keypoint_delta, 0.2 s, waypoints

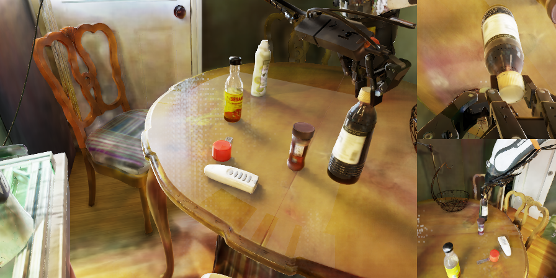R 306 222 499, 32 94 12, -35 0 94, 33. Camera 456, 1 55 84, 100 -1 0

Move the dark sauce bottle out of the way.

R542514536484502529508502467
